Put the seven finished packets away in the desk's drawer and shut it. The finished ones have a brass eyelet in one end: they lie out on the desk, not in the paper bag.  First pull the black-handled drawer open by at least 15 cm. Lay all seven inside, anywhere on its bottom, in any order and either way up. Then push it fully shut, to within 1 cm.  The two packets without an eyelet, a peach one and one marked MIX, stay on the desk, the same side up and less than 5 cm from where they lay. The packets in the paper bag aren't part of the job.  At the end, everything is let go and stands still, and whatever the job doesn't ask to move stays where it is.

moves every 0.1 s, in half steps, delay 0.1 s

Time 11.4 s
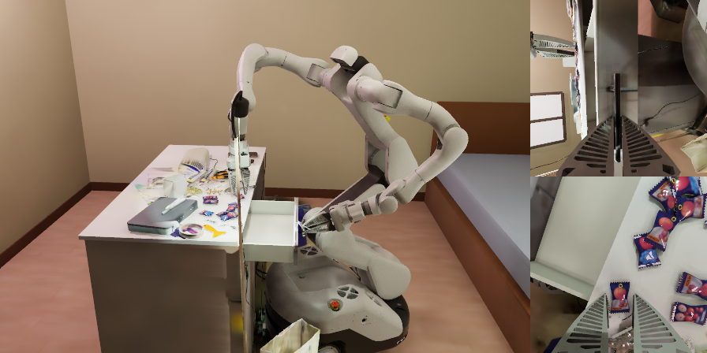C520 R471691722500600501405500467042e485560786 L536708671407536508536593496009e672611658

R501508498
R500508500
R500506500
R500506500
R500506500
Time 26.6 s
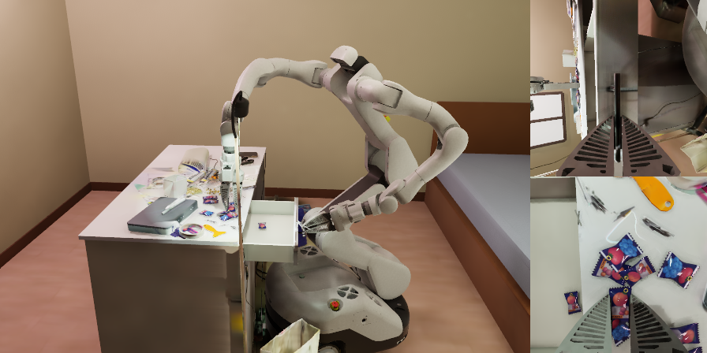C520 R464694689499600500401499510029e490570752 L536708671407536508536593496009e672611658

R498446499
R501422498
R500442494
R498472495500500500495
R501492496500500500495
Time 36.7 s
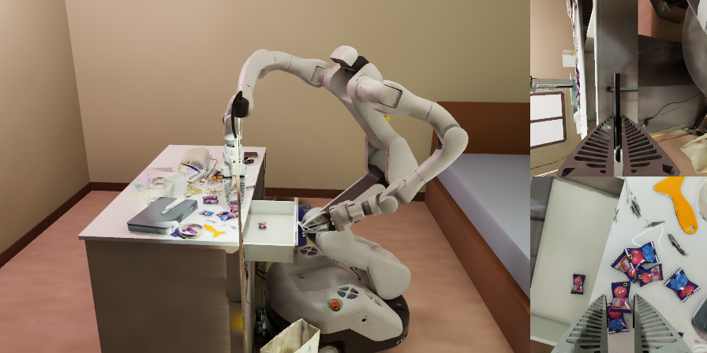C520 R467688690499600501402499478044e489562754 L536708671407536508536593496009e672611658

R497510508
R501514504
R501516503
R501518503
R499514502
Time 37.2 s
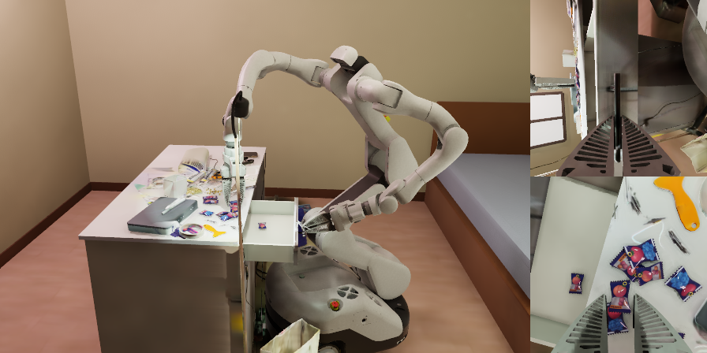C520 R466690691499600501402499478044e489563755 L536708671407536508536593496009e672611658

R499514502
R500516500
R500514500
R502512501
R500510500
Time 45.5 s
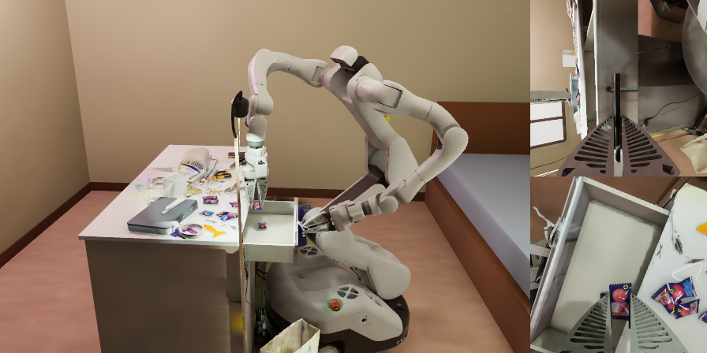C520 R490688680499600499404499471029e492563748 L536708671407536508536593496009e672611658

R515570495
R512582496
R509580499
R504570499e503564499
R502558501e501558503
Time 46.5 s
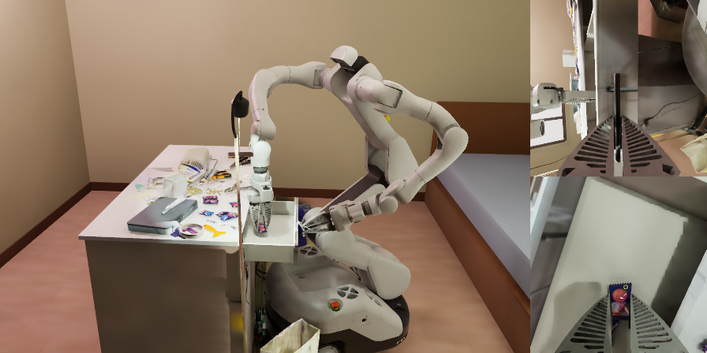C520 R494712678500600499405500470029e494583745 L536708671407536508536593496009e672611658

R499522502
R497518503e500522506
R497514501500498500514e500520506
R503512503500500500512
R501502504500500500508
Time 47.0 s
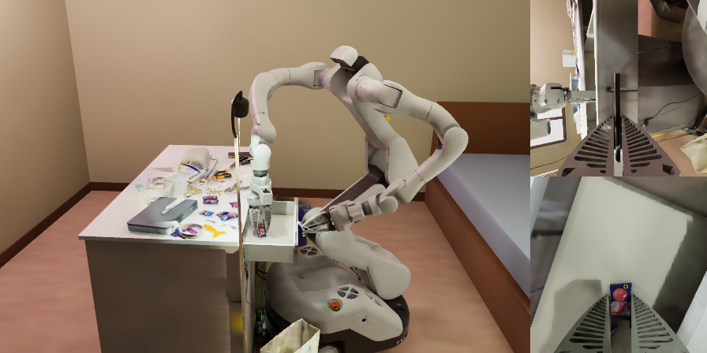C520 R494715678500600499405500469036e494586745 L536708671407536508536593496009e672611658

R501494503
R502494501
hold
hold
hold
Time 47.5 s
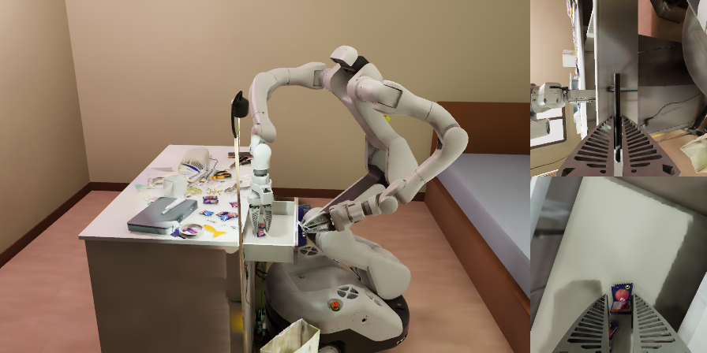C520 R494715679500600499405500469039e494585745 L536708671407536508536593496009e672611658

hold
R497460501
R497418503
R486396503
R480394508501498503500
R473402516501496503500
R467412520499496502500
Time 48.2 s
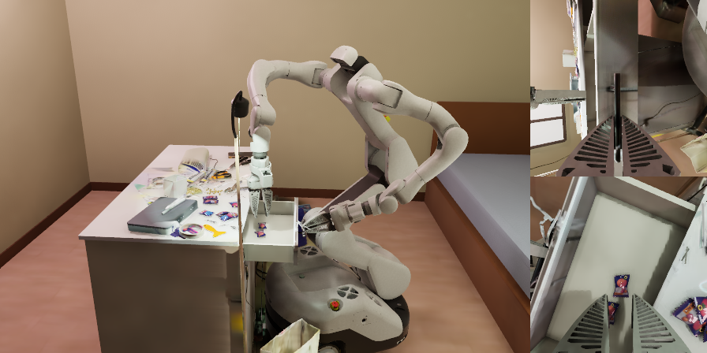C520 R494695680501600499405501468039e491572748 L536708671407536508536593496009e672611658

R450446533499496502500
R438476541499494502500
R448494538
R452500538500496500500
R446506542502496501500
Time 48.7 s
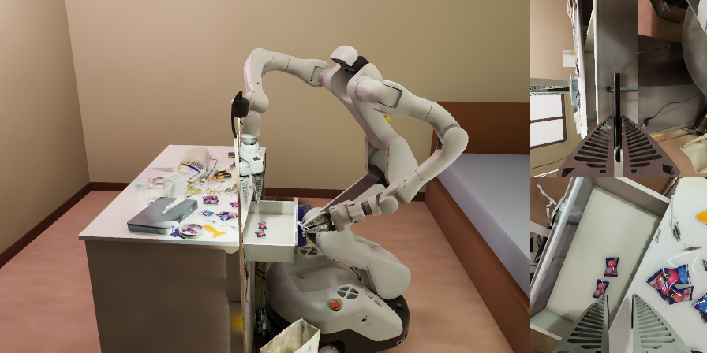C520 R483685688500600500407500464039e488562757 L536708671407536508536593496009e672611658

R446508542501496503500e488506540
R465506526e492508529
R478508524
R478510524501498498500
R474510525
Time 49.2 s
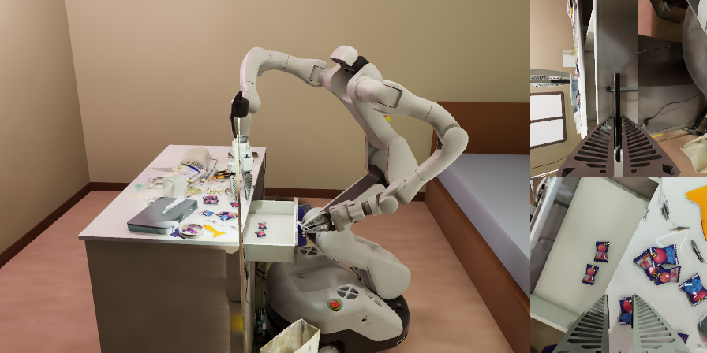C520 R473686695499600500407499462039e486562764 L536708671407536508536593496009e672611658

R476506519500498500500
R479504516
R483504513
R487504512500498500500
R487504512
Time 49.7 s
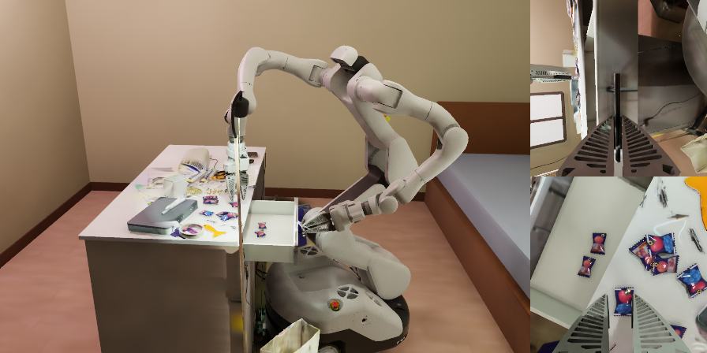C520 R469687699499600500408499461039e485562767 L536708671407536508536593496009e672611658

R487502512
R487504512
R488504510502498501500
R493504508
R494502504
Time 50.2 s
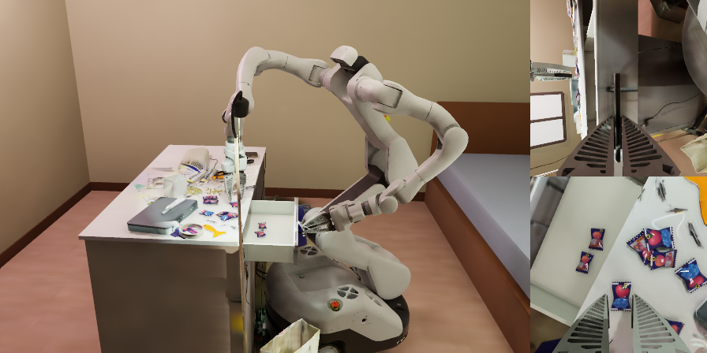C520 R467687701500600500408500460039e485562768 L536708671407536508536593496009e672611658

R497502503
R497504503
R497504503
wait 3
R499512502500504500506
R499520504500508500506
R501522504501508498500
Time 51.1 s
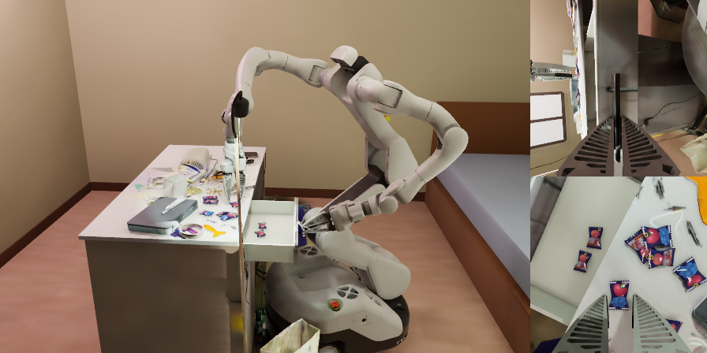C520 R466688701499600500408499461042e485562768 L536708671407536508536593496009e672611658

R502518501
R503516499
R506516500
R504512499
R503512499
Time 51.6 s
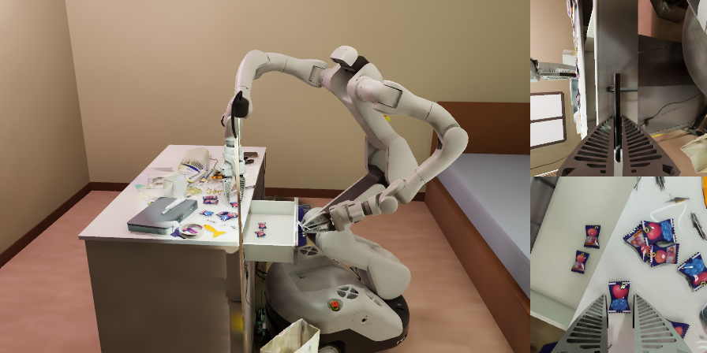C520 R466692702500600501407500464043e485565768 L536708671407536508536593496009e672611658

R503514499
R502514501
R500512500
R500508500499500502495
R500506500499500502495
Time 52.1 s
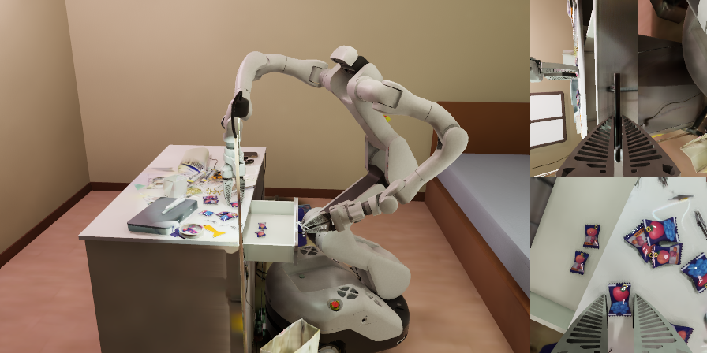C520 R466694701500600500407500464043e485566767 L536708671407536508536593496009e672611658

R504504501500500500495
R504502501501502498495
R504502501501502498495
R504502501500500500495
R504502501500500500495
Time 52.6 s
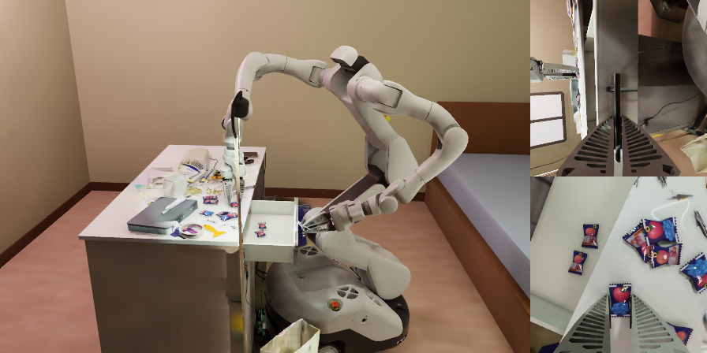C520 R466694701499600500407499464033e485567767 L536708671407536508536593496009e672611658

R500500500500500500495
R498500499500500500495
R500500500500500500495
R502500501500500500495
R500500500500500500508
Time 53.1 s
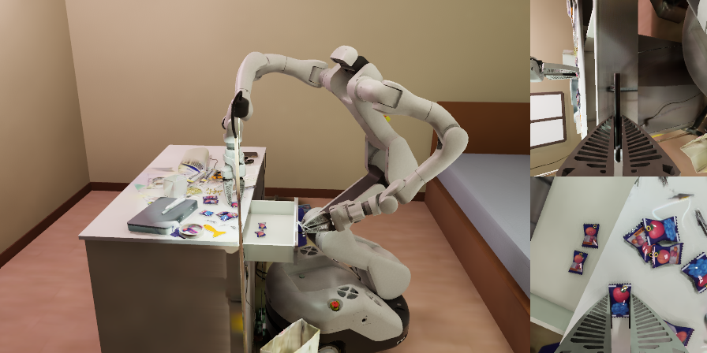C520 R466694702499600500407499464030e485567767 L536708671407536508536593496009e672611658

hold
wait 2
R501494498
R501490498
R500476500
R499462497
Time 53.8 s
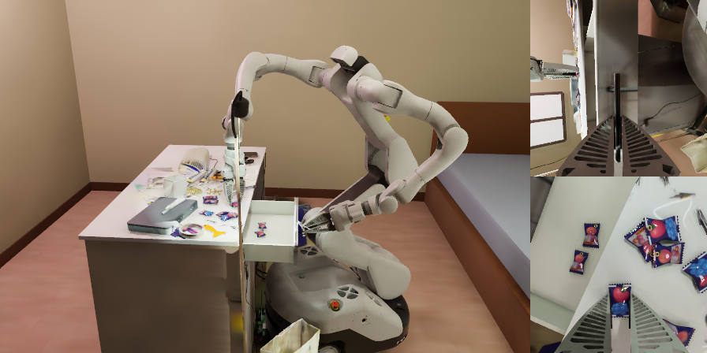C520 R466694702499600501407500464030e485566768 L536708671407536508536593496009e672611658

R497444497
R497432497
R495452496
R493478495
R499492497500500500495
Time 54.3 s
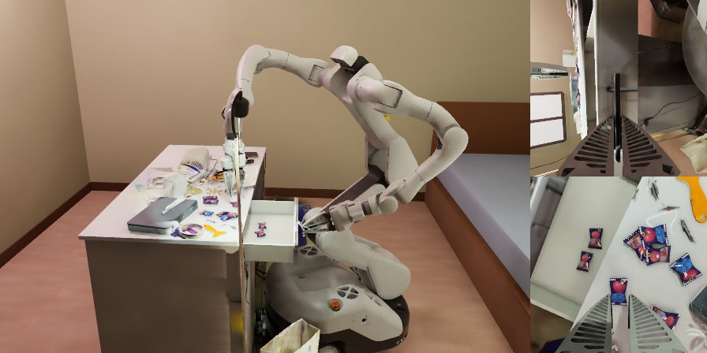C520 R466684702499600501407500464028e485560769 L536708671407536508536593496009e672611658

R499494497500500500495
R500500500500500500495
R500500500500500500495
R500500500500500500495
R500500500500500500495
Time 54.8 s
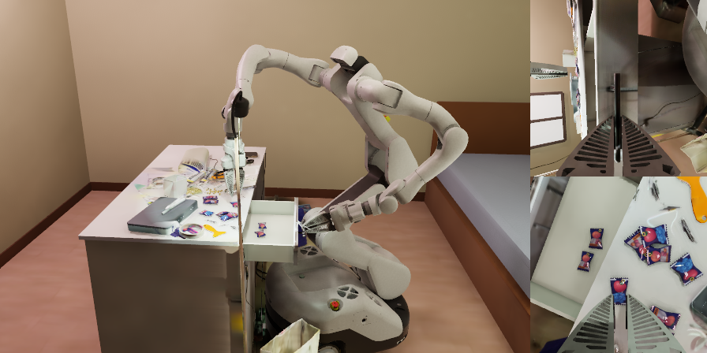C520 R467684702500600501407500464018e485559769 L536708671407536508536593496009e672611658

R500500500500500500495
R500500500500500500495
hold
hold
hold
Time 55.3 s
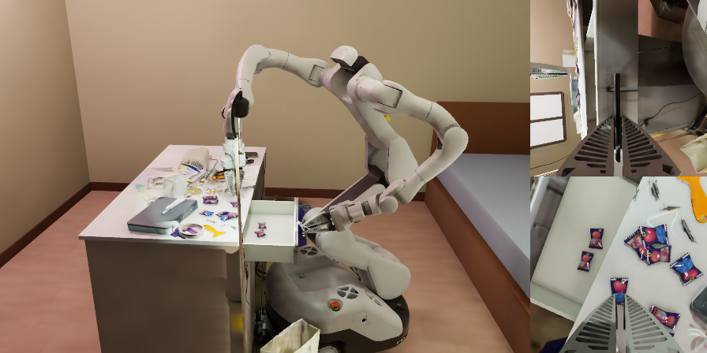C520 R467684702500600501407500464011e485560769 L536708671407536508536593496009e672611658

R500506500500502500532
R502510501500504500532
R502514501500504500521
R503514499500504500505
R501514496
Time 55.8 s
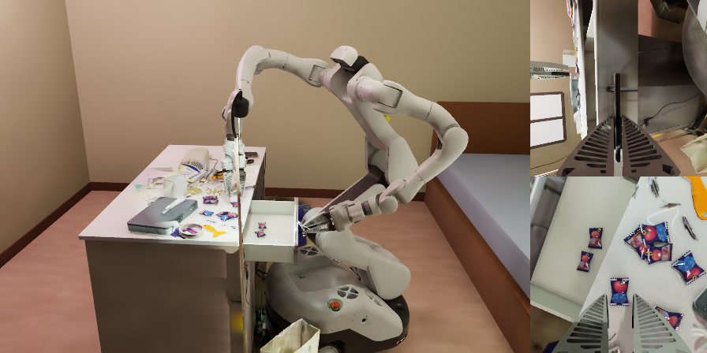C520 R467685702500600501406500466042e485561769 L536708671407536508536593496009e672611658

R503514497499504502500
R503510497
R504506499
hold
hold
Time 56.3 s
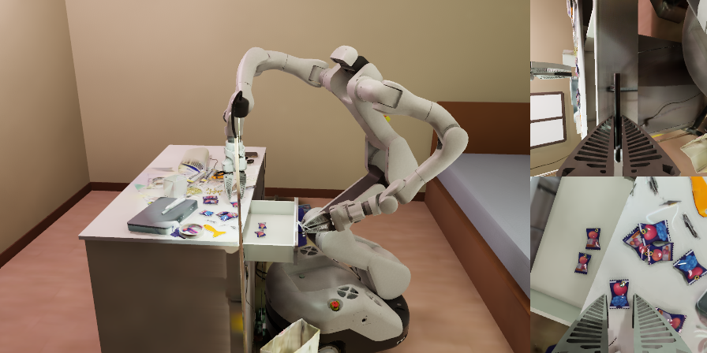C520 R467687702499600501405499468042e485562768 L536708671407536508536593496009e672611658

hold
R502512501
R502522501
R502522501
R500518500
R498516499
R498516499
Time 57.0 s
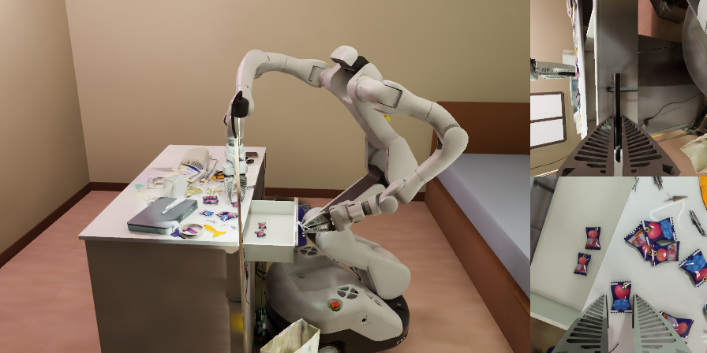C520 R468691702499600501405500469042e485565768 L536708671407536508536593496009e672611658

R497512501
R497512501
R495512502
R495512502
R495512502
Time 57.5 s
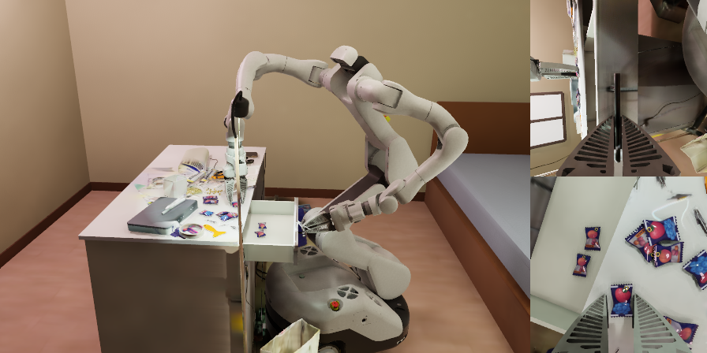C520 R468693702500600500405500469042e485566768 L536708671407536508536593496009e672611658

R496508501
R497506503
R497504503
R497504503
R497504503
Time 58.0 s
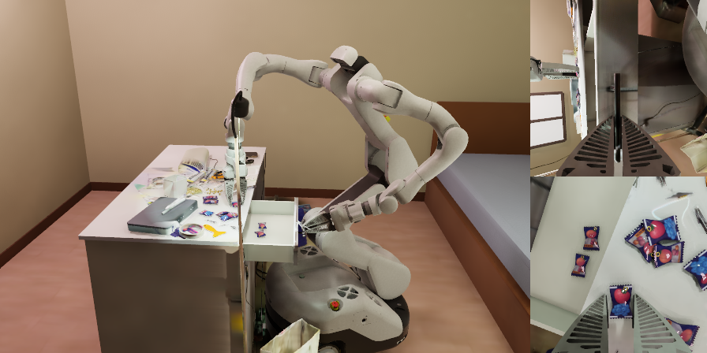C520 R468694702499600500405499468042e485567768 L536708671407536508536593496009e672611658

R497504503
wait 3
R500502500501500498500
R500502500501500496500
hold
hold
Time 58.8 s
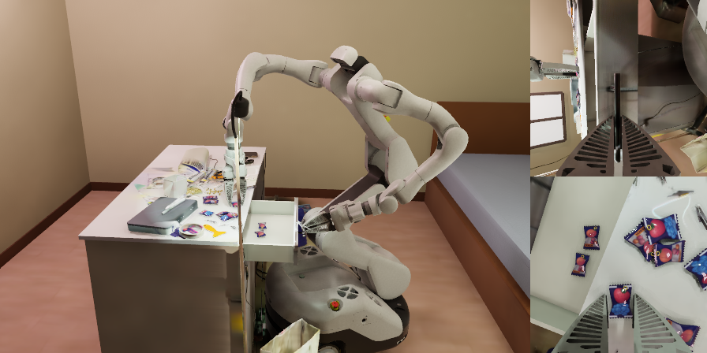C520 R467694702500600501405501469042e485567767 L536708671407536508536593496009e672611658

hold
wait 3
R499502502499500502495
R499502502499500502495
R500500500
hold
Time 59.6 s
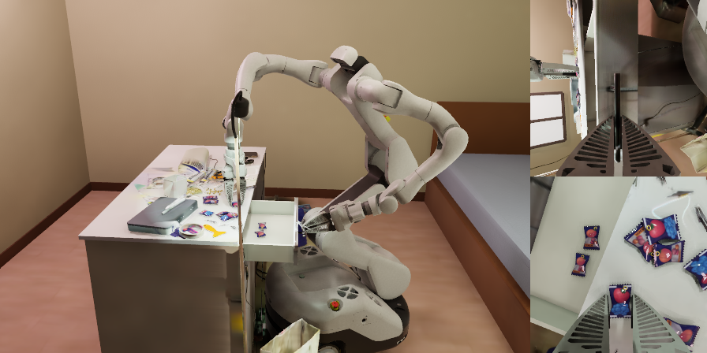C520 R467694702500600501405501468038e485567767 L536708671407536508536593496009e672611658

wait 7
R500498500
hold
hold
hold
hold
R501500498
hold
hold
hold
hold
hold
R500502500
hold
hold
hold
hold
hold
R500502500
R500504500
hold
hold
hold
hold
R502502501
hold
R502502501501500498495
R502502501501500498495
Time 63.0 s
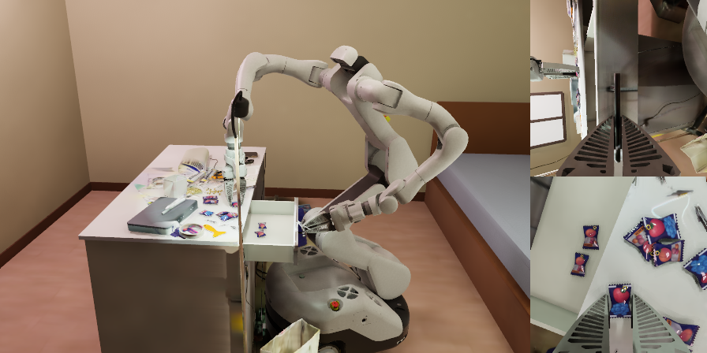C520 R467694702500600501405500469036e485567767 L536708671407536508536593496009e672611658

R502502501500500500495
R502500501500500500495
R504500501501500498495
R504500501501500498495
R503502503501500498495
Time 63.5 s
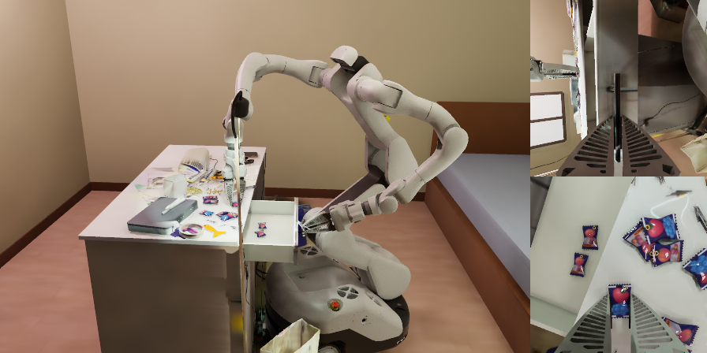C520 R467694702500600501405500469030e485567767 L536708671407536508536593496009e672611658

R499502502500500500495
R500500500500500500508
hold
hold
hold
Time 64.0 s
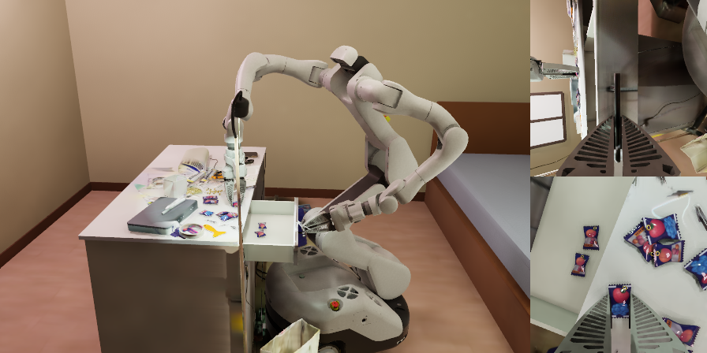C520 R467694702500600501405501469030e485567767 L536708671407536508536593496009e672611658

R500498500
R500496500
R500492500
R500490500
R500490500
R497492501
R497494501
R498494499
R498494499
R498494499
R498496499
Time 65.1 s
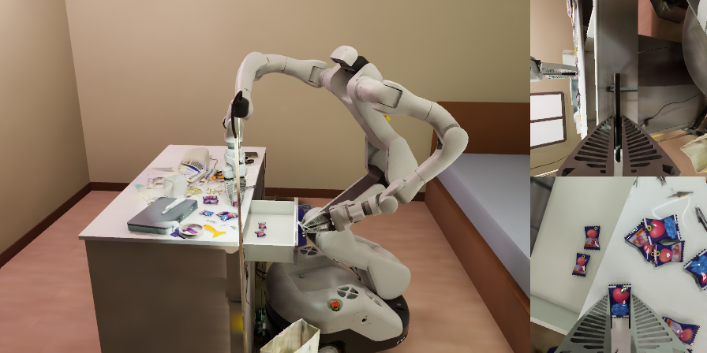C520 R468694702500600501405501468030e485567767 L536708671407536508536593496009e672611658

hold
hold
R497482501
R497466501
R498450499
R499440496
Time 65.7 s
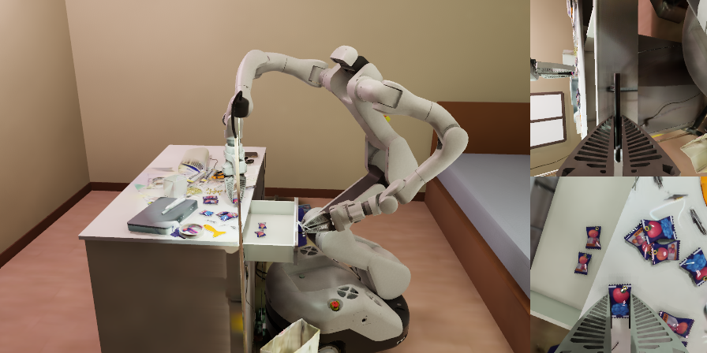C520 R468689702501600501405501469030e485564768 L536708671407536508536593496009e672611658

R497460497
R497484497
hold
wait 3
R528500512497510501500
R553502524497520501500
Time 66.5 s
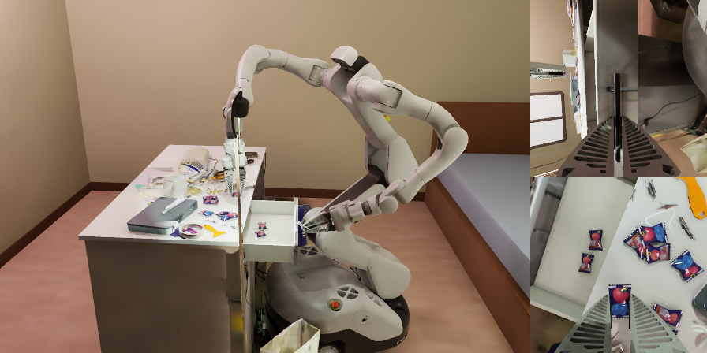C520 R469683702500600501405500470030e485560769 L536708671407536508536593496009e672611658

R563504538498522499500
R541506528500514500500
R543508528500516500500
R556506529498522499500
R567508537498524499500
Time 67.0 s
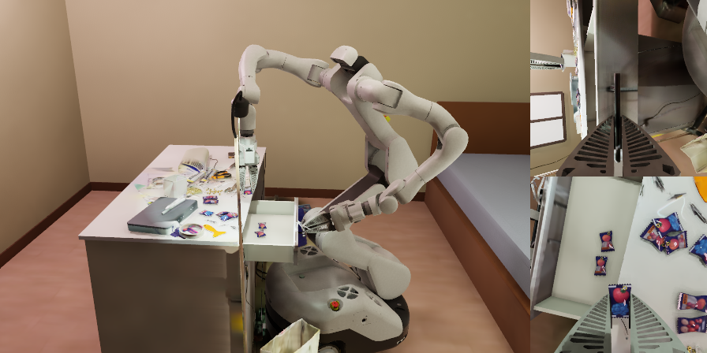C520 R482683708500600498401500487030e484561777 L536708671407536508536593496009e672611658

R542506526497514501500
R534524519497514501500
R542542519498520499500e499514521
R541542521498518499500
R526552511498512499500
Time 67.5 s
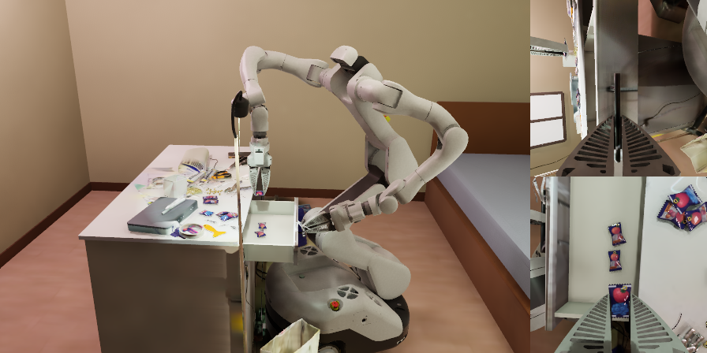C520 R493687714499600497400499503030e484564783 L536708671407536508536593496009e672611658

R516570508498510499500
R516582510498510499500
R510556508500506500500
R506552506
R501556503
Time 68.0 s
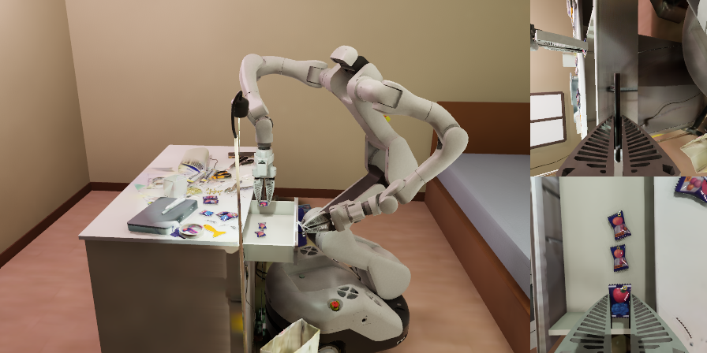C520 R497701715499600495400500510030e484572785 L536708671407536508536593496009e672611658

R504558506500502500500e502552501
R505550504e503546503
R504540501
R502524501
R502522501
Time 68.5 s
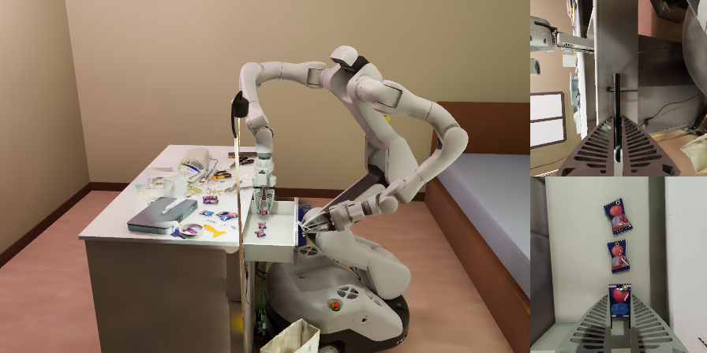C520 R497711716499600495401499511030e484580784 L536708671407536508536593496009e672611658

R500524500
R503524503
R505520504
R503516503
R503514503501502498514
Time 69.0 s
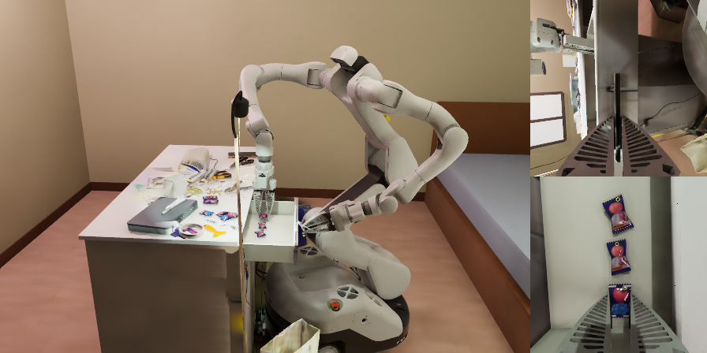C520 R497714715499600495401499511030e484583784 L536708671407536508536593496009e672611658

R502512505501502498512
R502504505500500500508
R502496505
R501498504
R495500502
